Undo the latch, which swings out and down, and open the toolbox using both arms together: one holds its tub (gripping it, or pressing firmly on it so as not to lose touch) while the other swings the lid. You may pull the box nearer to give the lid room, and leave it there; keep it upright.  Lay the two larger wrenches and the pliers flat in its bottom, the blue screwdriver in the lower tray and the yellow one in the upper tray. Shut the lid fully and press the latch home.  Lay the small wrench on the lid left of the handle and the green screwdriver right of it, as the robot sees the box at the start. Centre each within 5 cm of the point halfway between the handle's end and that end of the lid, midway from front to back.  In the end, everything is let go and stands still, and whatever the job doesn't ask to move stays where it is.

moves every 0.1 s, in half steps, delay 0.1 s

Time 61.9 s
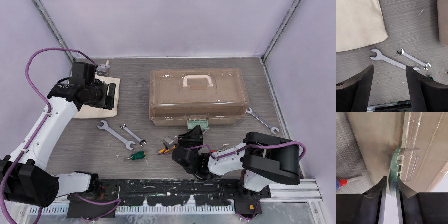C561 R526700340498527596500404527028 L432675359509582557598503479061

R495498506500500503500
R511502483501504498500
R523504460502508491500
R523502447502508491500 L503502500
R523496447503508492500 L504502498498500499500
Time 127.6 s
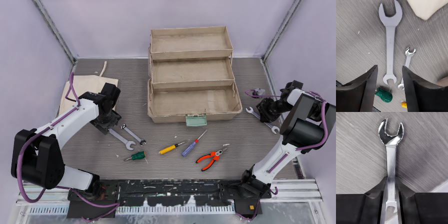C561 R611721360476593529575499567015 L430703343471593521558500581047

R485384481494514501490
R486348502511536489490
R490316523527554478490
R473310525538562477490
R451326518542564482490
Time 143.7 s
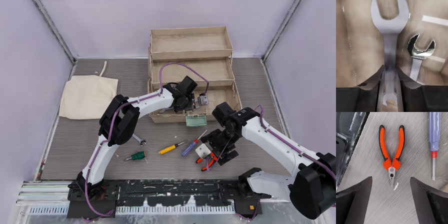C561 R546703313469593480447500584072 L512718380530588538512535407019

L513490510502504494490
L513490510502504494490
L513490510502504494490
L513490510504504495490
L511490509504504495490
L511490509504502495490
L511490506
L509490505
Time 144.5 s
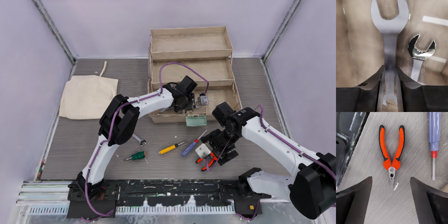C561 R546703313469593480447500584072 L512718380530588537511536407019

L509490505
L509490505
L508490506
L508490503
L505492504
L502492501
L500494500
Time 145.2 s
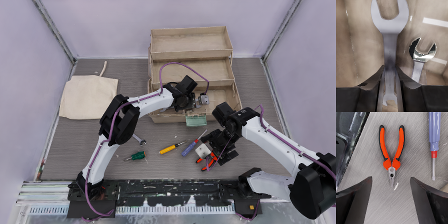C561 R546703313469593480447500584072 L513718381532587538511536408019

L500494500
L500494500
L500494500
L500494500
L500494500
L500494500
L497494500
L497496500
L497496500
R493526512505500504500 L498496499500500500514
R488552526511500506500 L498496499500500500512
R488572521509500505500 L498496499500500500511
R494586511 L498498499
R500576503502500501500 L491478488496500502500
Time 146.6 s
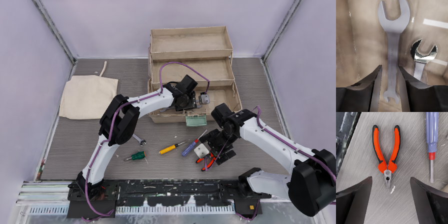C561 R545708315468593482447498585072 L514717381533586539512537408031

R502564501 L484456478494500505500
R503550500502498501500 L482426468492500507500
R505544496500498500500 L479400461491500508500
R505540496 L480384464494498508500
R506542495 L479384458494498508500
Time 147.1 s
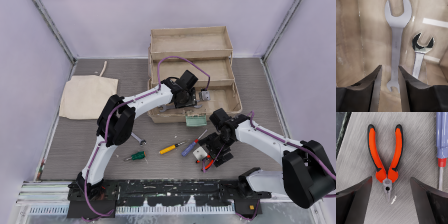C561 R545717315468593482447498585072 L513707381533586539512537408031

R507534491 L465402440483496512500
R509526485498498499500 L452418425473494515500
R508520486 L416436399447486512500
R508518486 L385448378428480508500
R507516488 L352454387420470499500
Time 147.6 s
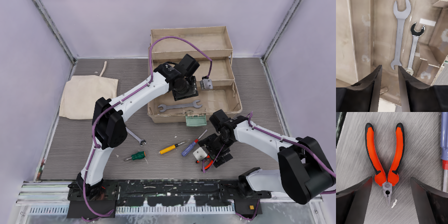C561 R545719315468593482448499585072 L510686375532589534516530406031

R507516488 L331450411423462491500
R507516488 L326452466450454489500
R507516488 L333462499471454488500
R507514488 L351484519495454494500
R504508495 L367496534511454499500
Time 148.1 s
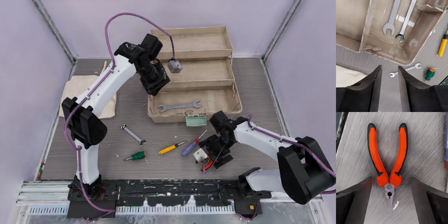C561 R546721314468593481447500585072 L479673372533592521543505410031

L391504537525454504500
R501504498 L407500544535454507500
R502504497 L425504535535458510500
R502504497 L435508528531462512500
R502504497 L460516509514476508500
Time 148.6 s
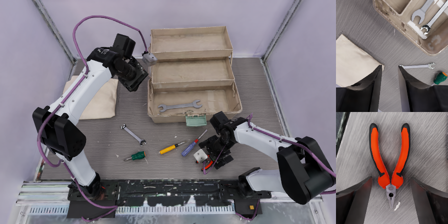C561 R546721313468593480447500585072 L460671377524587543565518426031

R502504497 L476526492498488506500
R502504497 L489528489492496504500
R502504497 L490532487491498505500
R502504497 L488532486491498505500
R502504497 L487530487491498505500
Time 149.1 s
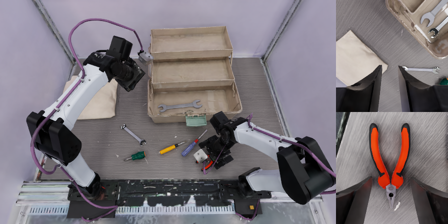C561 R546721313468593480447500585072 L457670378521585549569522431031

R502504497 L489528489492498504500
R502504497 L489526489492498504500
R502504497 L490524490492498504500
R502504497 L494514495
R502504497 L497506498
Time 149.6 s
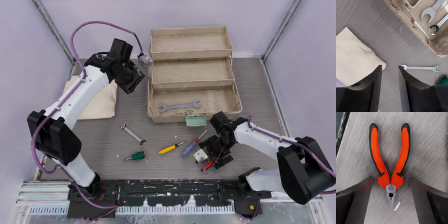C561 R546721313468593480447500585072 L456673377520586546569521431031

R502504497 L498506496
R502504497 L500506497
R502504497 L500506497
R502504497 L500506497
R502504497 L500506497
R502504497 L500504497
R502504497 L500506497
R502504497 L500504497
R502504497 L498504499
R502504497
R502504497
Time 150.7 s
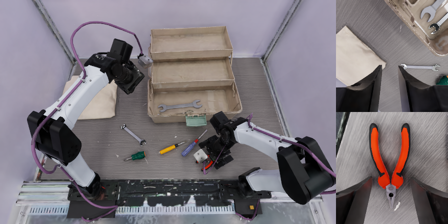C561 R546721313468593480447500585072 L456673376519587545569521431031

R502504497498498499460
R502504497498498499460
R502504497500498497460
R502504497500498497460
R502504497500498497460
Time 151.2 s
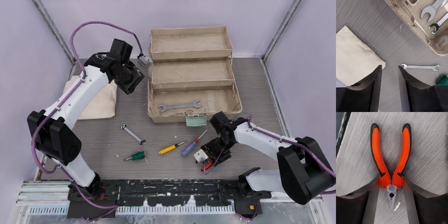C561 R546721313468593480447500585044 L456673376519587545569521431031

R502504497500500497460
R502504497
R502504497
R504504498
R504504498
R504504498
R502504497
R502504497
R502504497
R509476485494500495490
R516448472488500493490
R513418480488504493490
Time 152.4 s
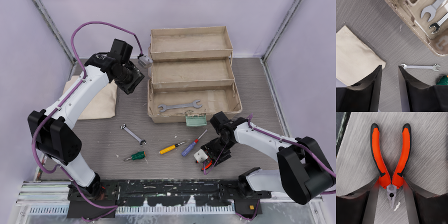C561 R546721313469593479447501585044 L456674376519587545569521431031

R507388491488510493490
R490360520484530498490
R482348526474548500490
R481346538463564502490
R477352543456570504490
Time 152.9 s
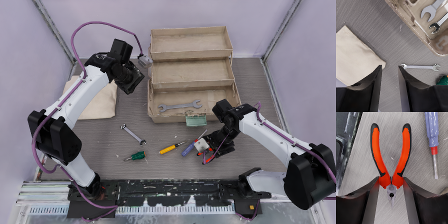C561 R545702317467592478456506590044 L456674376519587545569521431031

R494364566466552501490
R510372589478534498490
R528408631501506493490
R540444660520486488490
R533486660524490488490
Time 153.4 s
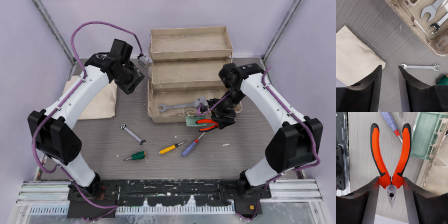C561 R545682339460589480480513597044 L456674376519587545569521431031

R525510654522502492490
R514524625516512495490
R508528613516514499490
R504534586516512499490
R503536571516512499490
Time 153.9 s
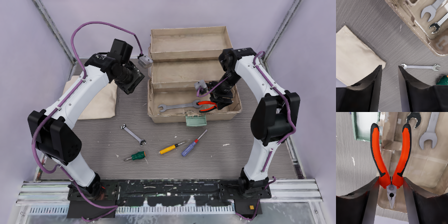C561 R548690363463592485481508598044 L456674376519587545569521431031

R501540554516510499490
R501552541513508500490
R502568527506506499490
R502574524504506498490
R502570527506506499490
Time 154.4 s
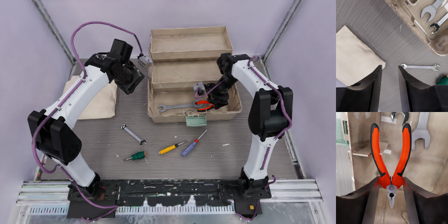C561 R548702370462592490483504598044 L456674376519587545569521431031

R501566528508506499490
R502552524507504498490
R501542518504504498490
R502534517
R503530515504504498490
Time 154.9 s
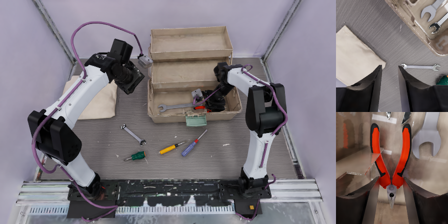C561 R548715371462592489483504598044 L456674376519587545569521431031

R504518508501506498490
R503506502500504497490
R504500498497504498490
R504500495495504496490
R504500495495504496490
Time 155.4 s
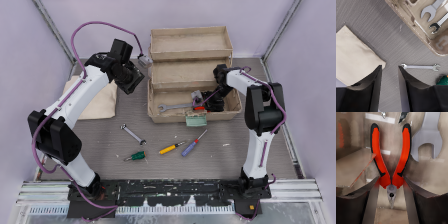C561 R548718372462592491483503599044 L456674376519587545569521431031

R504500495495504496490
R504500495495504496490
R504500495495504496490
R504500495495504496490
R504500495495504496490
R502500497
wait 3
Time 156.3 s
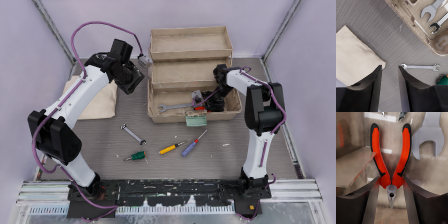C561 R549718372463593491485504599044 L456674376519587545569521431031

hold
hold
hold
hold
R500500500502500501514 L519496492511502493515
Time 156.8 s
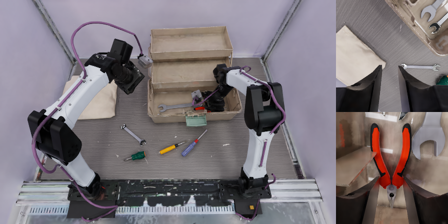C561 R549718372464593490485505599044 L456674376519587545569521431031

R500500500502500501512 L538494484521506486515
R499500502502500501512 L560492465528510471511
L577474453535514459500
R499474489497500500500 L596456448538520441500
R501446476493500499500 L606452445537526430500
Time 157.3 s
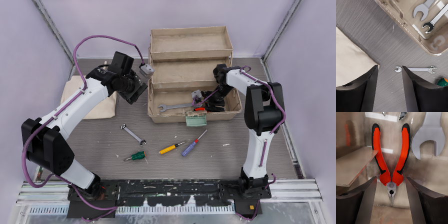C561 R549718372464593490485505599055 L460679369526583549568520430045

R502412468492500501500 L609458438531532425500
R505380468493500499500 L610462431525538423500
R502356478 L602464427521540428500
R499342484506500502500 L595464424517540432500
R503346487509508502500 L587466424515538441500
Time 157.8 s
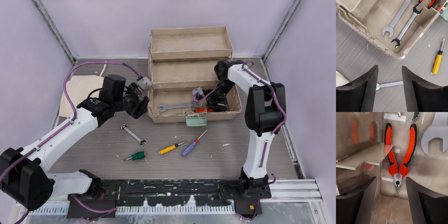C561 R550708367465592482485513598055 L472679356559562552562505422045

R508358486507514501500 L584470421512538449500
R530378488508544496500 L585482419508536458500
R549390492509572492500 L585494419504532465500
R573404491513592490500 L583512425502524478500
R587414492517600491500 L578528432500516490500
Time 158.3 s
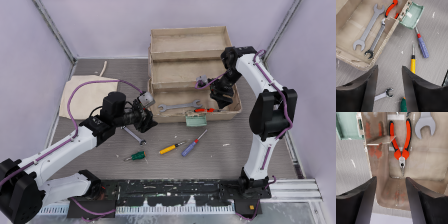C561 R553690366464593489504513599055 L484681342579546540548495412045

R596434484521594489500 L571540444503506502500
R601450477523588487500 L566556458503496512500
R595466485525572487500 L556568467504490518500
R585474495530560488500 L547570476507488521500
R554480502525536491500 L535560484509490512500
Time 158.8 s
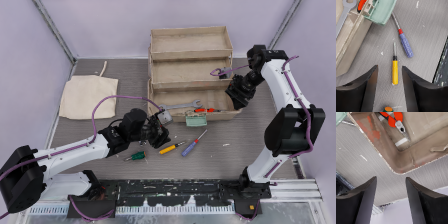C561 R570682359471595510554508584055 L497692329578552533541496409045

R526484502519518495500 L530548488509494505500
R510482510515506497500 L517532491506498499500
R504482511515502497500 L511516489500502497500
R504480511515502497500 L510500490
R504480511515502497500 L509494492499502494500
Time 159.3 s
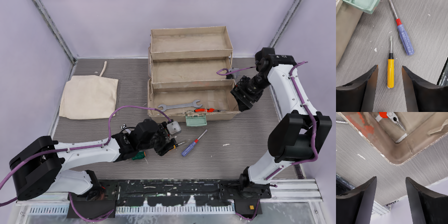C561 R574682358474595515563505578055 L500702326574558534542501409045

R504480511515502497500 L509494495
R504480511515502497500 L508496493
R504482511515502497500 L509494495
R504486508512500497500 L508496493
R504494508507500498500 L508496493
R504502505 L506496495
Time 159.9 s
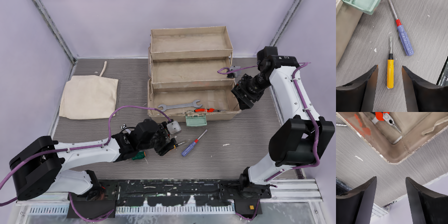C561 R574679359475594521563499577055 L501702326574558534542500409045

R502504504 L504498495
R502506501
R500504500
R500504500
R500504500
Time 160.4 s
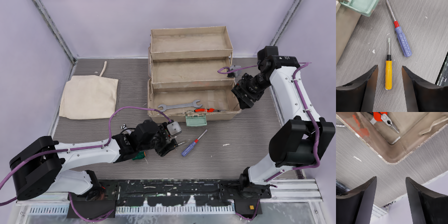C561 R575679359476594522563498577055 L501702325575557534542500409045

R500504500
R500504500
R500504500
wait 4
L505512506504500495500
L510524513507502491500
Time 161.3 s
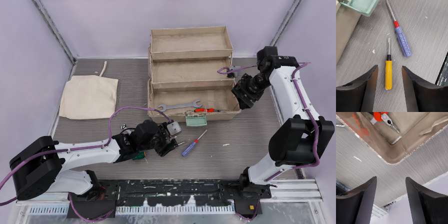C561 R575680359476595522563499577055 L501702325575556534542500409045

L510544513507500491500
L507558513505500494500
L507552511504500495500
L507542513505500494500
L505530509504500495500
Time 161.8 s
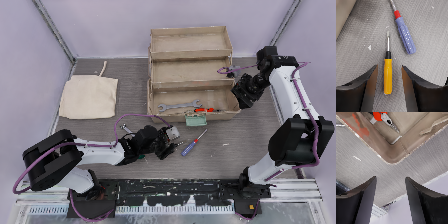C561 R575680359476595522563499577055 L501713325575556534542500409045

L501528508
L498524506
L499522507
L496520505500500500500
L495516504499500502500
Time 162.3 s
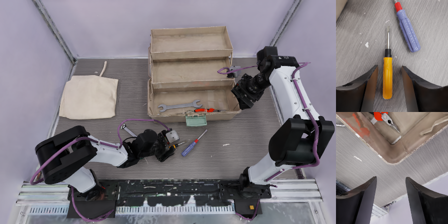C561 R575680359476595521563499577055 L500718324576555535542500409045

L496510505
L496510505
L496508505
L496510505
L496510505
L496508505
L498508503
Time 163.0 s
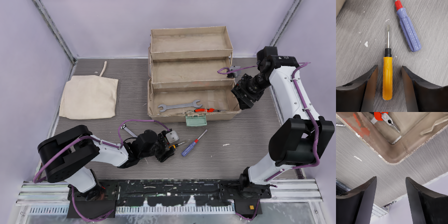C561 R575680359476595521563499577055 L501719324576555535542500409045

L496508502
L496508499
L497508498
L495508496
L495508496
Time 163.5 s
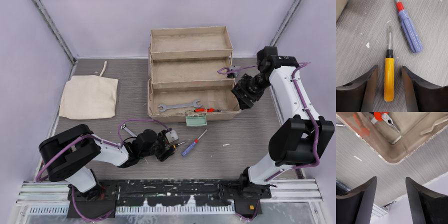C561 R575680359476595521563499577055 L501719325576554535542500409045

L495508496
L495508496
L495506496
L495508496
L495506496
L495506496
L495506496
L495506496
L497506498
L495506496
L497506498
L497506498
L497506498
L497506498
L497506498498500503460
L497506498498500503460
L495506496498500503467
L497506498498500503484
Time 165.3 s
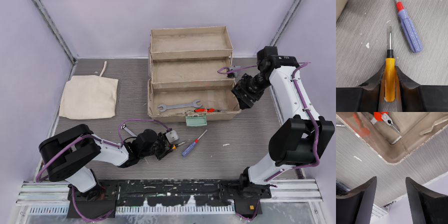C561 R575680359476595521563499577055 L501719325576555535541500409017

L497506498498500503484
L497506498498500503484
L495506496
L495506496
L496506499
L495506496
L495506496
L495506496
L495506496
L495506496
L485494493495498509490
L475480490492498517490
L478450486492508514490
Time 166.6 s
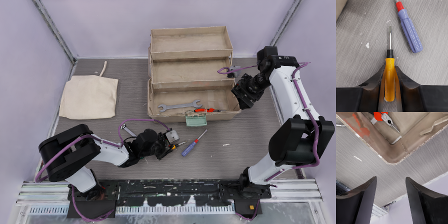C561 R575680359476595521563499577055 L500719325575556534541500409018

L487424485491518508490
L522390484495544481490
L555358485497570455490
L564340496501580437490
L559330505507584429490
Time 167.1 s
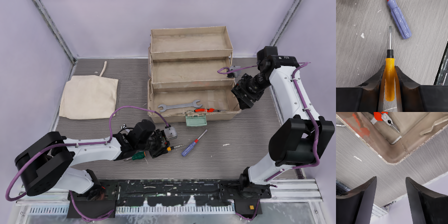C561 R575680359476595521563499577055 L496711321576563515528489405018

L546318538512570429490
L535314565516556434490
L526340619521516460490
L518366659523482487490
L507388680522452507490
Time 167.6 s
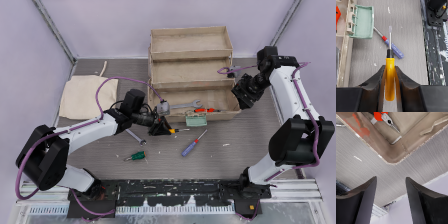C561 R575680359476595521563499577055 L500687335591541495502483401018

L497398696522430520490
L481400703522414524490
L470396708520402526490
L460388707522396520490
L452380706525392517490
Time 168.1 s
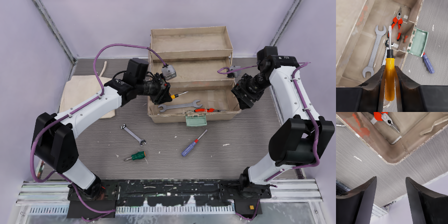C561 R575680359476595521563499577055 L500672368578553532541494409018

L450374702528396506490
L451370700532400497490
L460378695535416484490
L469388693537428475490
L479406671536448473490
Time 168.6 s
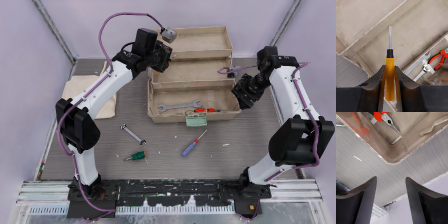C561 R575680359476595521563499577055 L494659402546555570581505442018

L488418653538464471490
L494430622535476471490
L498430607536484473490
L500430594538488474490
L503440591538492474490
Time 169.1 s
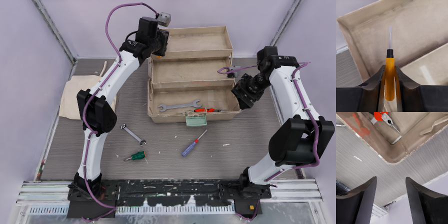C561 R575680359476595521563499577055 L491659425536547580591503458018

L505458578537494478490
L508474567533494480490
L508492552528494484490
L508508542521496489490
L507520536517496491490
